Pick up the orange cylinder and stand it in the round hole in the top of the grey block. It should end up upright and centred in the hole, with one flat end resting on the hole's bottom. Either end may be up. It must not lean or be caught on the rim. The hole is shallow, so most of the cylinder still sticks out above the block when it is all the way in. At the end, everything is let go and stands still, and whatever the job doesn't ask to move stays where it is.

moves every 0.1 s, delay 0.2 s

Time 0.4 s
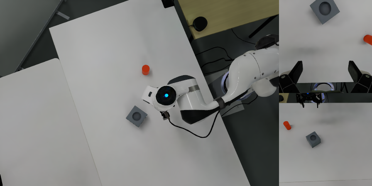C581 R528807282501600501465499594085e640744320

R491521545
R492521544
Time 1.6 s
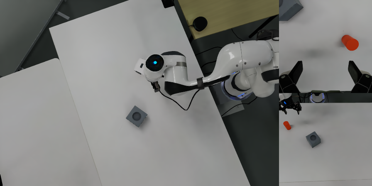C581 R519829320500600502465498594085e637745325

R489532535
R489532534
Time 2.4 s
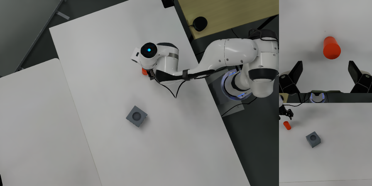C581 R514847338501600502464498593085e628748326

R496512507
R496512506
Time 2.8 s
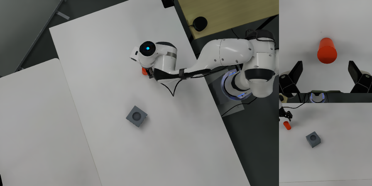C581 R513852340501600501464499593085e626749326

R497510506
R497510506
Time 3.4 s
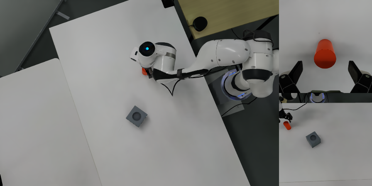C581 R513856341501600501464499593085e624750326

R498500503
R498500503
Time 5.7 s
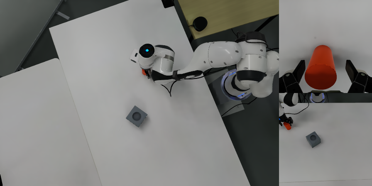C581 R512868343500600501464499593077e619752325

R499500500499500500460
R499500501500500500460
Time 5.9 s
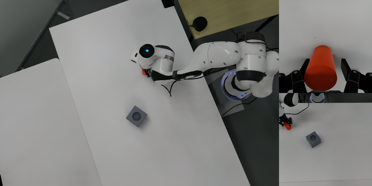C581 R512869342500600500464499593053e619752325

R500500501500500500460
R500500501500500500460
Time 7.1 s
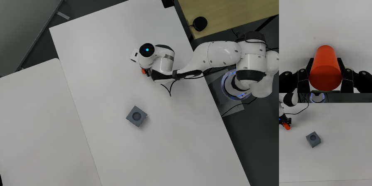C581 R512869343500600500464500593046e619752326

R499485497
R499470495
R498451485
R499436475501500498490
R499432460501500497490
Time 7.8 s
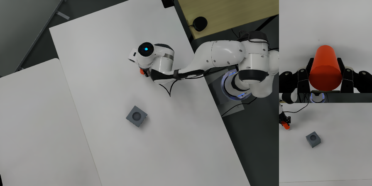C581 R509859339498600499462501593046e621751325

R499464451503502496490
R499474456503503496490
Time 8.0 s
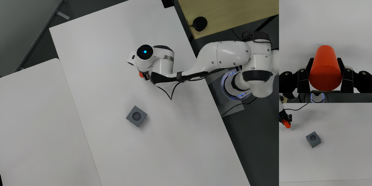C581 R508848329499600498462501592046e624750324

R498480459503503496490
R496483459503503496490
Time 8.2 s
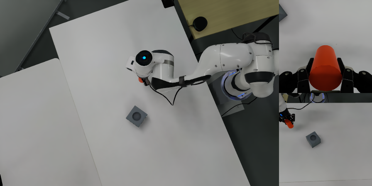C581 R508845323499600498462501592046e624749323

R494485458504503497490
R492488457504502497490
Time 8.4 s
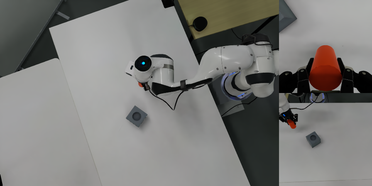C581 R507842316500600498462502592046e624749322

R492490455504502497490
R492492456504502496490
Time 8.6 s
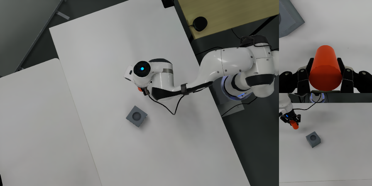C581 R506840308500600498462502592046e623750320

R491494456504503496490
R491496456504503496490
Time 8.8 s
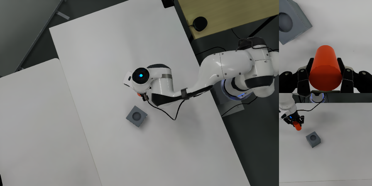C581 R505839302501600498461502592046e622751318

R490497456504503497490
R490500456504503497490
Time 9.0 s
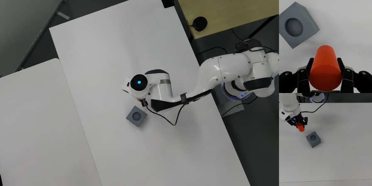C581 R504839293502600498462502592046e619753316

R491502457504503497490
R492504461504503497490
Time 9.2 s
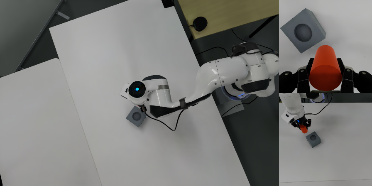C581 R503839288502600498462503592046e617754314

R493503469504502497490
R494505477504502497490
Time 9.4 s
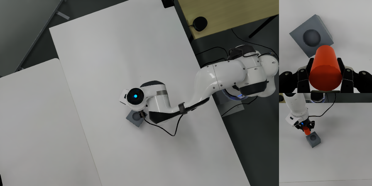C581 R502840281503600498462503592046e615756312

R495507483504502498490
R497507487504503498490
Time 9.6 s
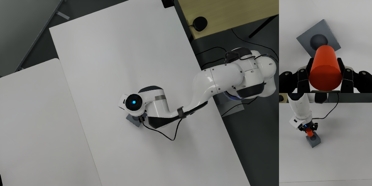C581 R501842275504600499461503592046e612758310

R498506489504503498490
R499504490504503498490
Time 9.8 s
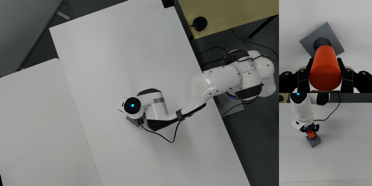C581 R500843274504600499462503592046e611759309

R499501492504502499490
R500502495504502499490
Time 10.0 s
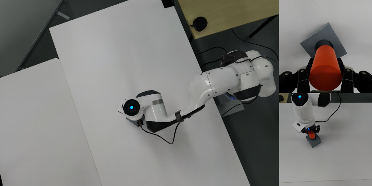C581 R500845272505600499462503592046e610760308

R501503497503502499490
R501504498503503499490
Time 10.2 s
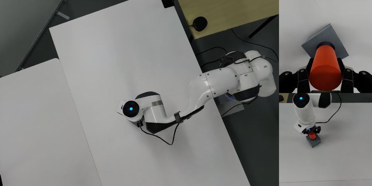C581 R500846271505600499462503592046e609761308

R500504498503503499490
R500502498503502500490
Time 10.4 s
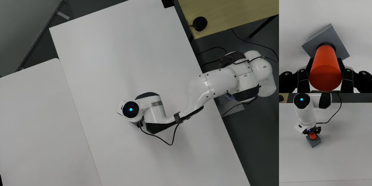C581 R500847271506600500462503592046e609761307

R500500498503502500490
R500498498503502500490
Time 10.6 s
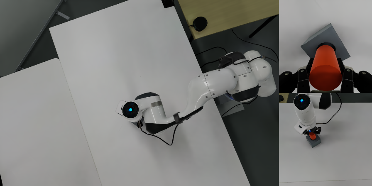C581 R500848271506600500462503592046e609762307

R499497498503502501490
R499497498503502501490
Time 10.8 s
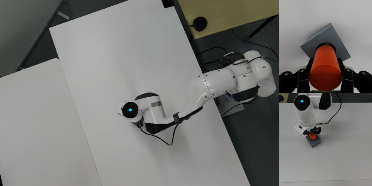C581 R500848271507600500462503592046e608762307

R499497498503502501490
R499497498503502501490
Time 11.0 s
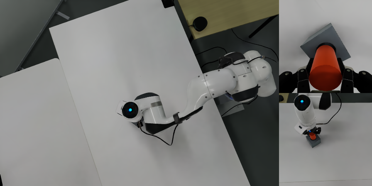C581 R500848271506600500462502593046e608762307

R500497499
hold
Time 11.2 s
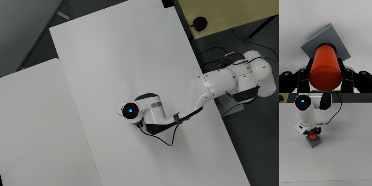C581 R500848271506600501463501593046e608762307

R500499502
R500500503
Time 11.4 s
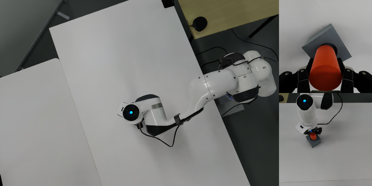C581 R500847270505600502464500593046e609762306

R501500502
R501501501
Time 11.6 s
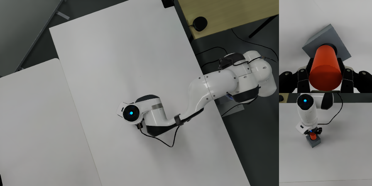C581 R500847270505600502464500593046e609762306

hold
hold
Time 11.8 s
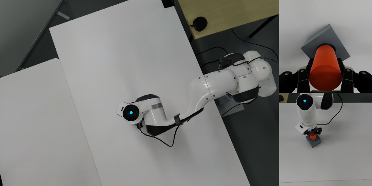C581 R500847271505600503464499593046e609762306

hold
hold
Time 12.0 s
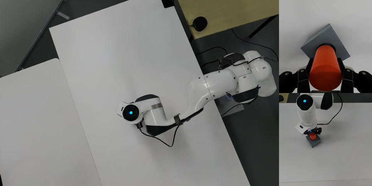C581 R500848271505600503464499593046e609762306

hold
hold
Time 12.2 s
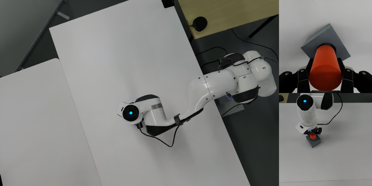C581 R500847270506600503464499593046e608762306

R500501502
R499503503
R499504502
R499506501
R498506500
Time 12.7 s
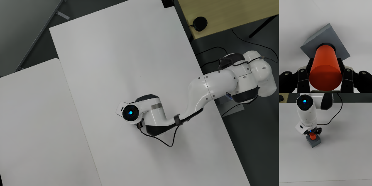C581 R500848271506600503464499593046e608762306

R496506499
R496506499
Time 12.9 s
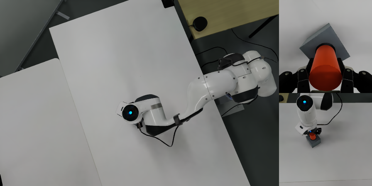C581 R500848271506600503464499593046e608763306

R495506499
R496507499498499502490
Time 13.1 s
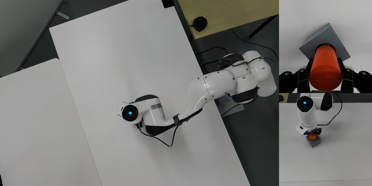C581 R500849271506600503464499593046e608763306

R497508500497499504490
R497507499497499505490
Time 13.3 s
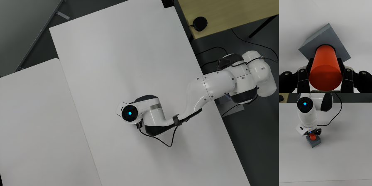C581 R500850271507600504464499593046e607763306

R500509500497499506490
R504509501497499506490
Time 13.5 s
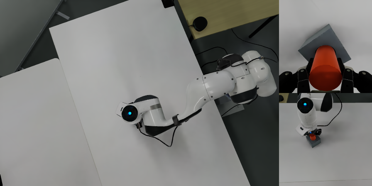C581 R499851271506600503464499593046e607763306

R506507502497499506490
R507504502497499505490
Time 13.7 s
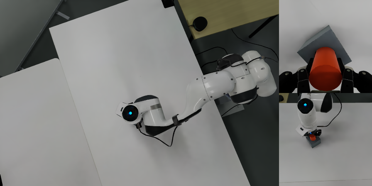C581 R498853271504600503464499593046e608763306

R507504502498499504490
R507504502498499502490
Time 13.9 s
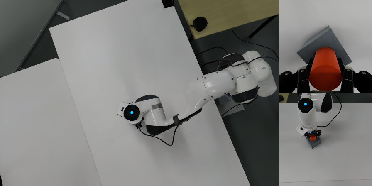C581 R498853271502600502464499593046e608762306

R507504502
R507504502
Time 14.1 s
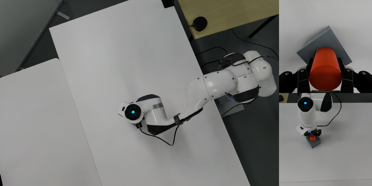C581 R498853271501600501464499593046e609762306

R507504502
R507504501
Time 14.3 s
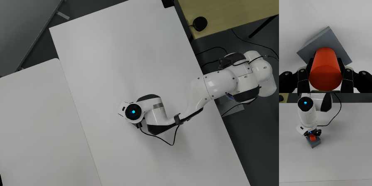C581 R498853271500600501464499593046e610761307

R507504501
R505504500
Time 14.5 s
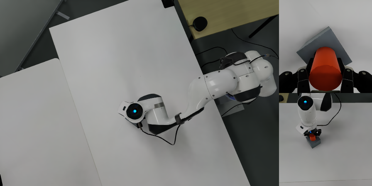C581 R498853271499600501464499593046e610761307

R504504500
R502504499
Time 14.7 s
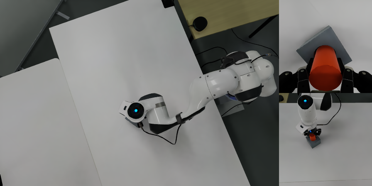C581 R499853271499600500464499593046e611760307

R501504499
R501503499
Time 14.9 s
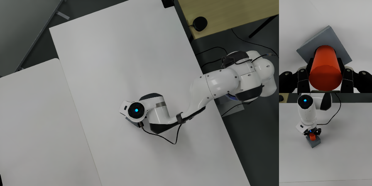C581 R500853271499600500463499593046e611759308

R501503499
R501502499500500499540
R500500500500500499540
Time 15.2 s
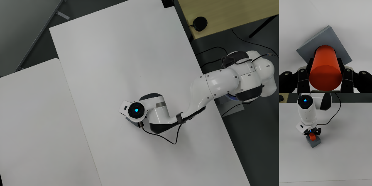C581 R500853271499600500463499593046e611759308

R500499500500500499540
R499497500500501499534
